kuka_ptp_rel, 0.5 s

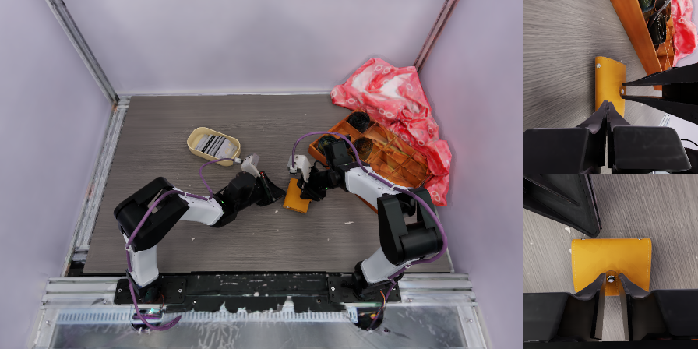R joints 14 91 48 -22 -38 -51, 291 -149 44, 18 67 -72, 96 -27 -1, 19. L joints -49 110 45 40 0 -57, 291 -79 52, 59 -69 -42, -18 -62 77, 0. Camera -158 -29 966, 49 1 -87, -1 -100 -2

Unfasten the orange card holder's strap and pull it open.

R: PTP_REL {A1 -0.10, A2 0.16, A3 0.02, A4 -0.15, A5 -0.06, A6 -0.28}
R: GRIP(7.8)
L: PTP_REL {A1 -1.91, A2 3.87, A3 4.30, A4 -1.01, A5 -1.46, A6 -0.28}
